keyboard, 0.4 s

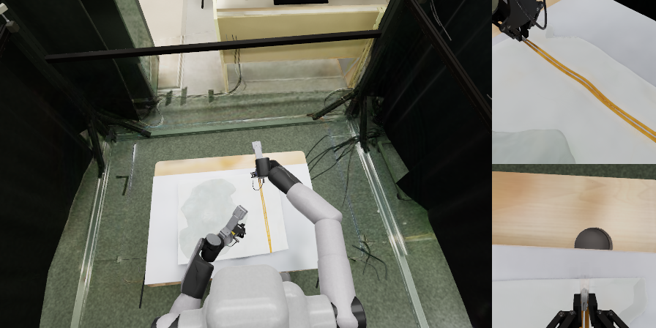R 41 1203 565, -4 96 28, 99 1 12, 7. L -40 1193 314, 41 76 50, 77 0 -64, 0. Camera 1223, -2 88 47, 100 2 0

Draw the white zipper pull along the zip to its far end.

R> a1 w3 x7 L> f1
